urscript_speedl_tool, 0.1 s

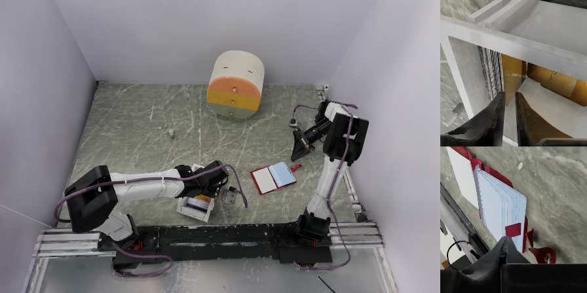R 338 893 489, -71 65 -28, 60 76 23, 0. L -26 867 374, 25 87 43, -28 49 -83, 8. Camera 938, 4 86 51, 100 -4 0

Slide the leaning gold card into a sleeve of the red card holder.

speedl(in_tool([0.000, 0.000, 0.000, 0.00, 0.00, 0.00]), a=5) # right
rq_move(255) # right
speedl(in_tool([0.000, -0.008, 0.010, 0.00, 0.00, 0.00]), a=5) # left
rq_move(231) # left
